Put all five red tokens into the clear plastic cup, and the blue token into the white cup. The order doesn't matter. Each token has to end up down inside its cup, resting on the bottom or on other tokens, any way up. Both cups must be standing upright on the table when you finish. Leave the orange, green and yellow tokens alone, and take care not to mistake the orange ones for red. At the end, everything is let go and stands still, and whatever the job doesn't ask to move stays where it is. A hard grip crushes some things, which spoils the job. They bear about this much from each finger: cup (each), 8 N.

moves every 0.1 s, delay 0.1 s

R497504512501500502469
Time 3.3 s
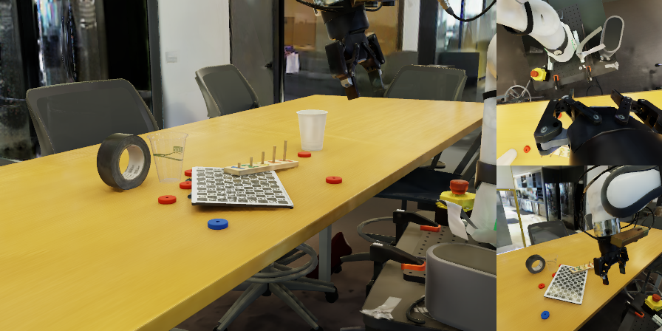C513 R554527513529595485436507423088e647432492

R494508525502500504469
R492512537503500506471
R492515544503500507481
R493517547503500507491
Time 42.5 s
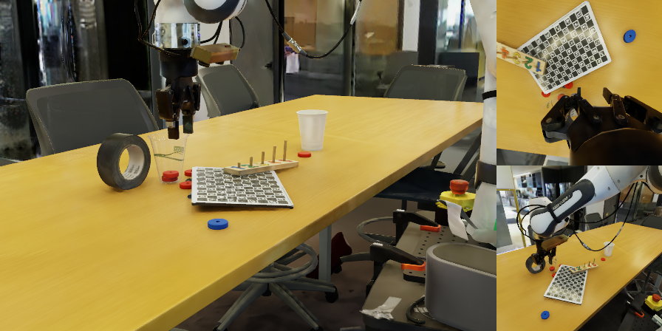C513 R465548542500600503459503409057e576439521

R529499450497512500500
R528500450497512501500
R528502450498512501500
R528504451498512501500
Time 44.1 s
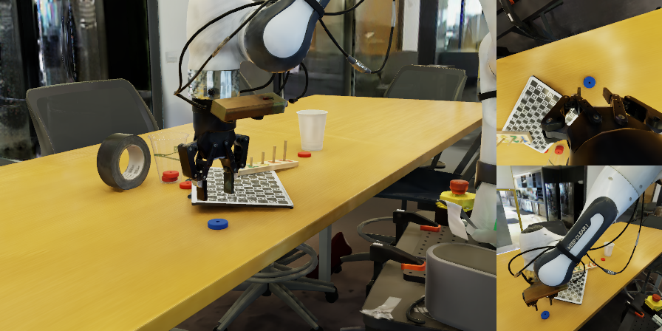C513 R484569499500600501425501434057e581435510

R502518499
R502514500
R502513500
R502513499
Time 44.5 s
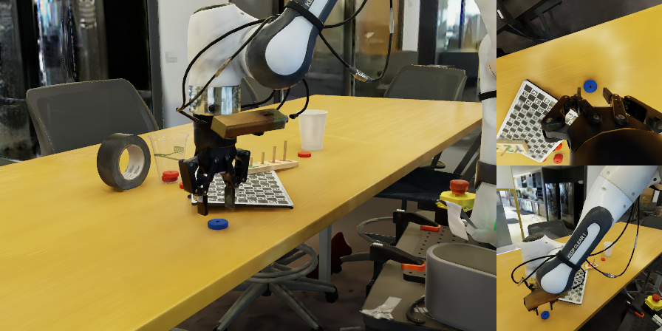C513 R484574498500600501424500435057e577437511

R502512499
R503512499
R503511499
R502511499
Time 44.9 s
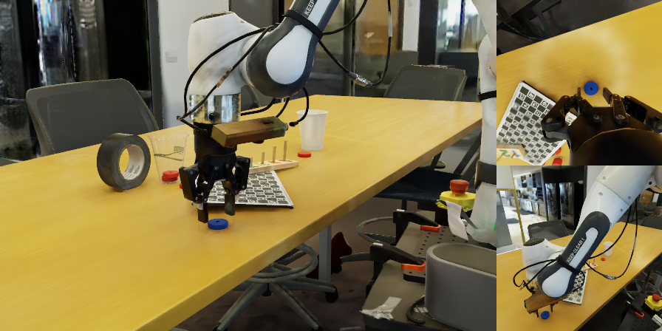C513 R484578498500600501424500435057e575438511

R502508499
R502505499
R502502499
R502501499
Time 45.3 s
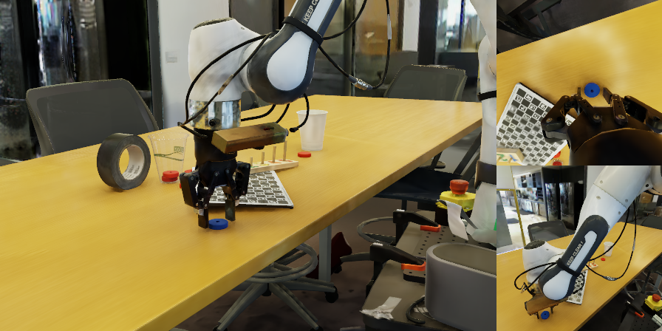C513 R484580498500600501424500435057e574439511

hold
hold
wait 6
R500499500500500500460
R500499500500500500460
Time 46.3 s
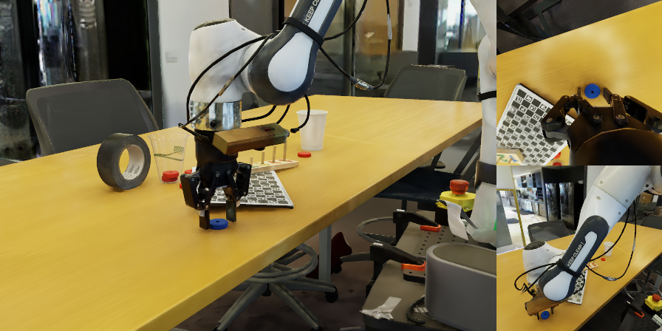C513 R484580498500600501424501435056e574439511

R500499500500500500460
R500499500500500500460
R500499500500500500463
R500499500500500500463
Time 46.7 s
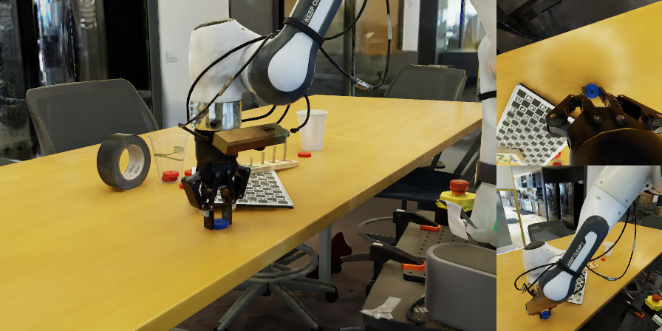C513 R484580498500600501424501435037e574439511

R500499500500500500463
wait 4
R501477502
R502455504
R506437514
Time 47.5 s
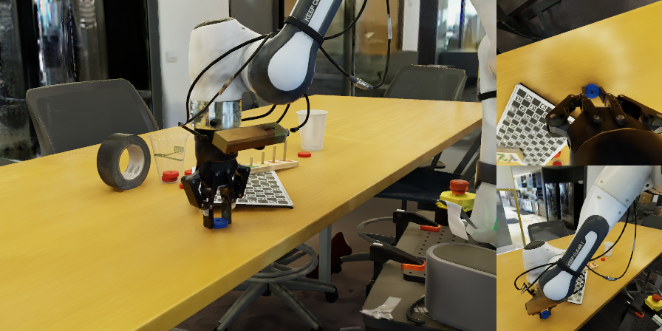C513 R484579498499600502424500435037e575438511

R512426522
R519430535
R525440545498498498490
R528458548497499498490
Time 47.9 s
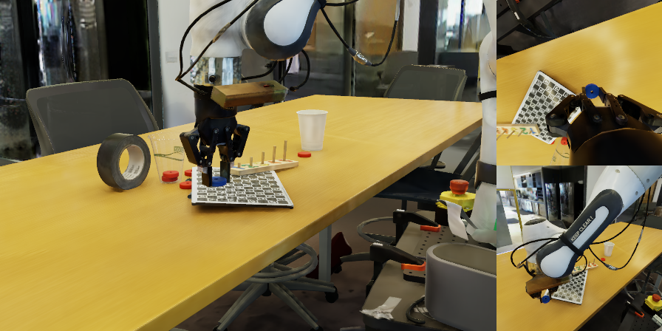C513 R484560505498600503423501436037e586432510

R529472547497501498490
R527481543497502498490
R526487540497502498490
R525489539497502498490
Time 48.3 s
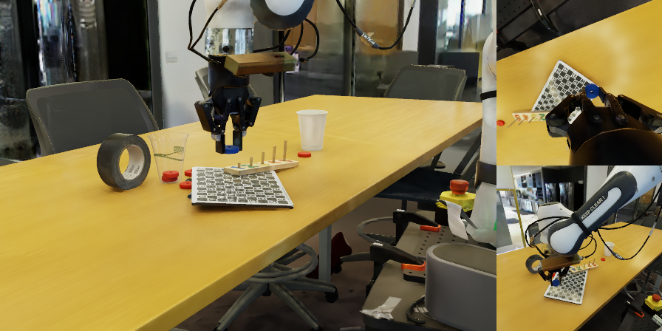C513 R490550521498600504421501438037e597428511

R524490539497502498490
R524491540497503499490
R523493541496503499490
R523494541496503499490
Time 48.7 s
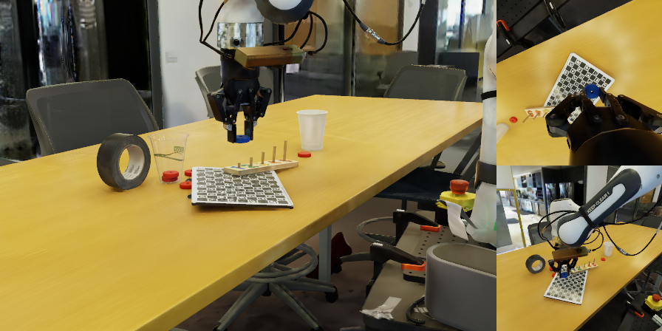C513 R496548534499600504418502442037e601427512

R523495541496502499490
R523496540497502499490
R522497539497502499490
R522498539497503499490
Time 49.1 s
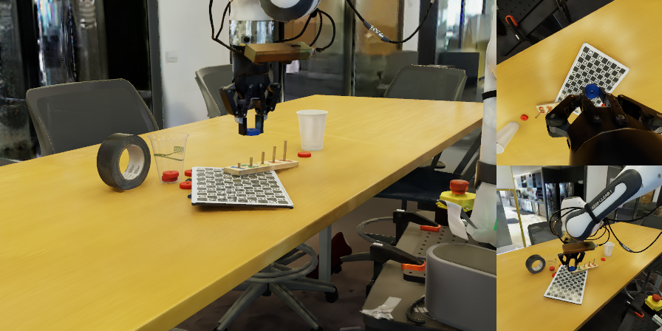C513 R501547548499600504415501447037e603427514

R521498540497503499490
R521498541497502499490
R521498542497502499490
R520498542497502500490
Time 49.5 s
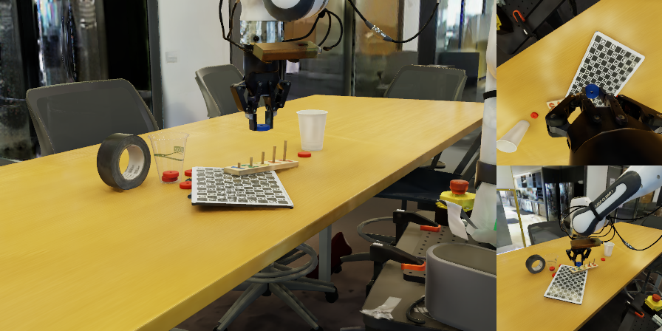C513 R507547562500600504413502451037e605427516

R518497542497502500490
R517497543497502500490
R514497543497502500490
R513498544497502500490
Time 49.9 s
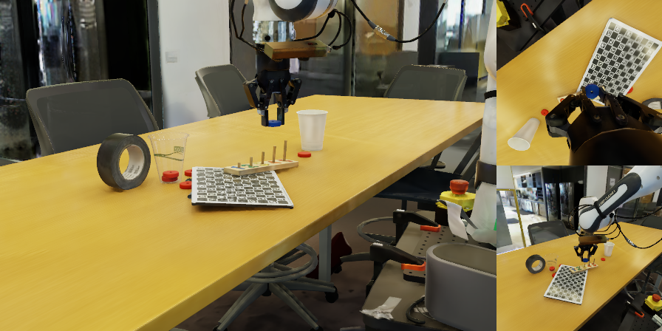C513 R514547575500600503410502456037e605427518

R511499545497503500490
R511500546497503499490
R510501547497503499490
R510502547496502499490
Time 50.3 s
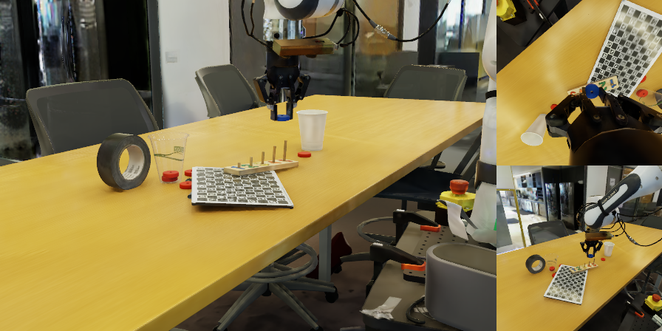C513 R520546588500600504408501460037e605427520

R510502548496502499490
R509502548496502500490
R509502548496502500490
R509502548496503500490
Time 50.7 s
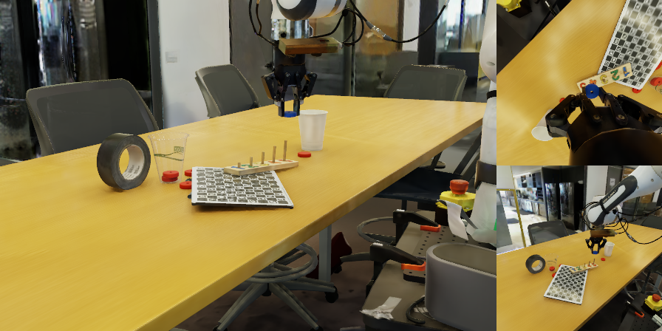C513 R525546602500600504406501465037e603428524

R509502547496503499490
R509503548496502499490
R509503549496502500490
R509503549496502500490
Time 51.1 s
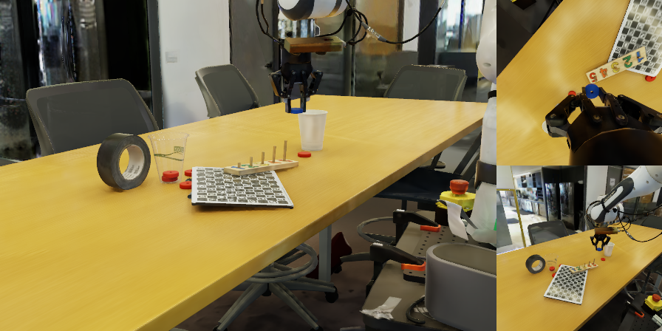C513 R530546615501600504405502470037e600430529

R509503549496502500490
R509503549496502500490
R508504549496502500490
R508504550496502501490
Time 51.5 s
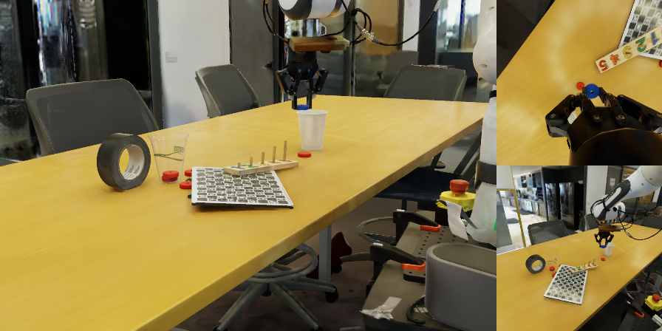C513 R535546629501600504403502475037e597433535

R508504551496502501490
R509504550496502501490
R509505551496502501490
R508505551497502501490
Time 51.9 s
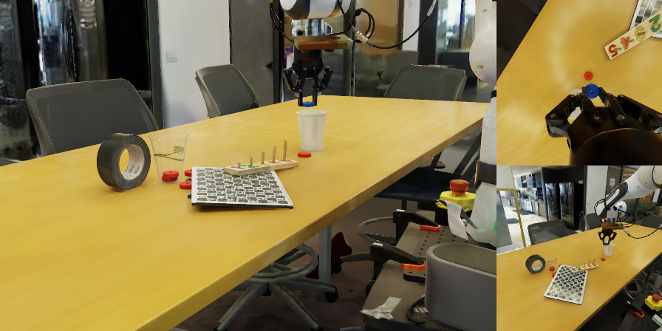C513 R541545643501600504402502480037e594437541

R507505548497502501490
R503506537496501501490
R501506531496500501490
R499505527496499501490
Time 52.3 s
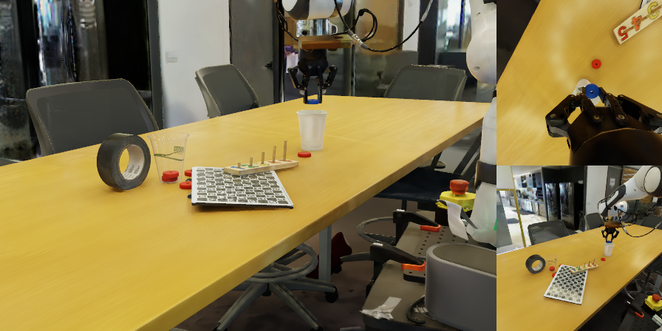C513 R545545655502600504401502485037e591441548

R499505525496499501490
R499504523496499502490
R499505520497499502490
R499505517497498502490
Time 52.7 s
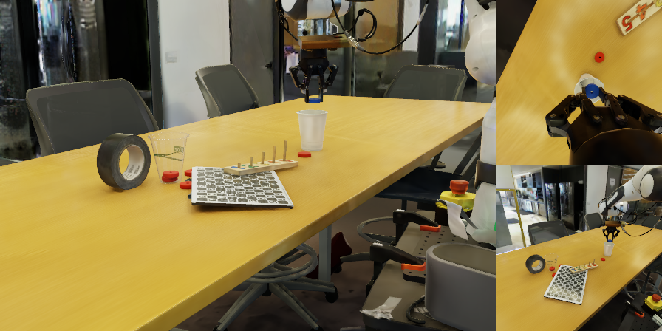C513 R547545661502600504401503487037e590444552

R498505514497498502490
R497505513496498502490
R498505512496498502490
R498505512496498502490
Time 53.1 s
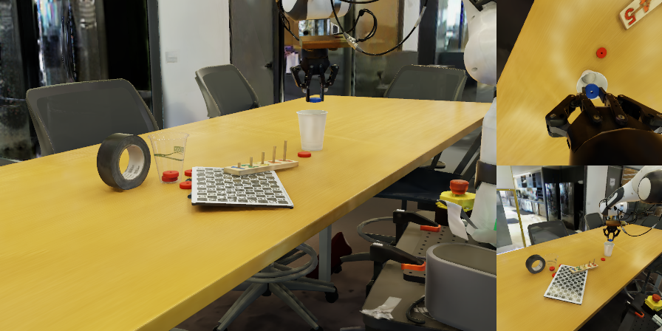C513 R548545665502600504401503488037e589446554

R497505510496498502490
R496506507496497502490
R495506504497497502490
R495505503497497502490
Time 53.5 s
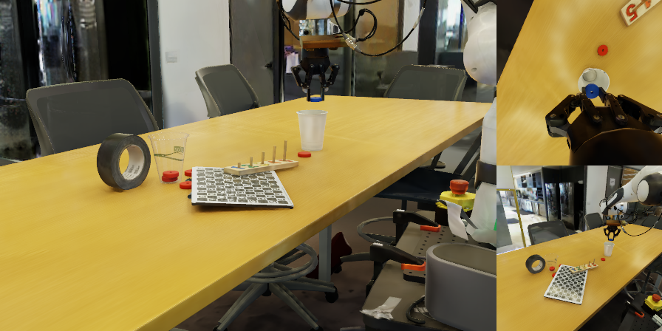C513 R548545667503600504401503489037e589448556

R495505502497497502490
R495505502497497503490
R496505502497498502490
R498504502
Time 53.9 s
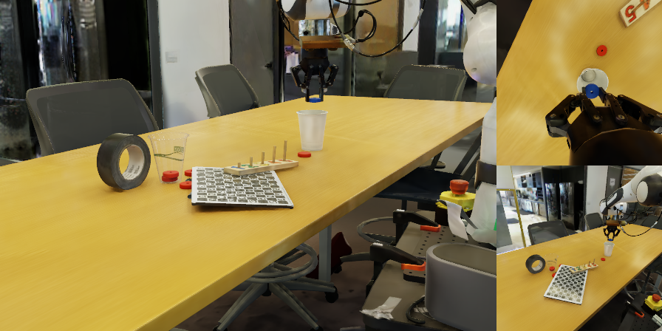C513 R548546667501600502401502487037e589448556

R499502502
hold
hold
R499499498
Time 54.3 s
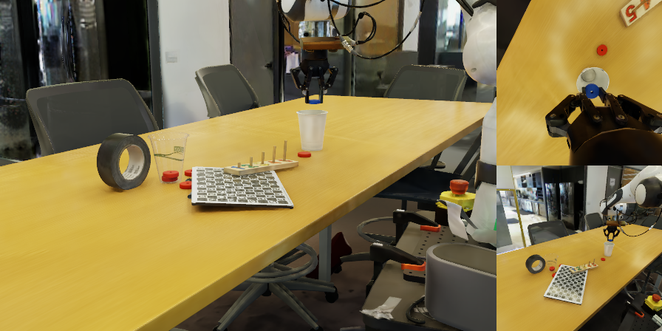C513 R548547668501600501401501486037e588450558

R499499498
R500499498
hold
R501499499
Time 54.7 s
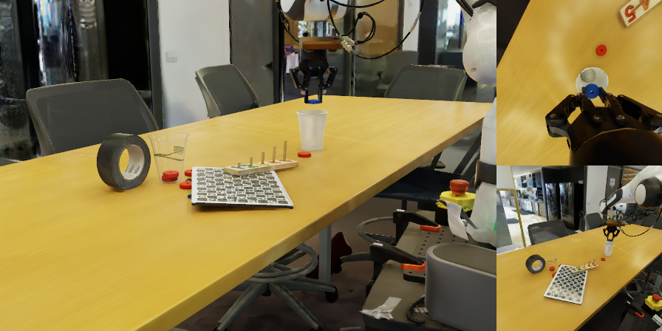C513 R547547668501600501401501486037e588450558

R501499499
R501499499
R501499498
R500499498
R500499498
R500499498
R501499499
R501499499
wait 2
R501500498
R501500498
R501501498
R499507494
R497513490
R496515491
R496514495
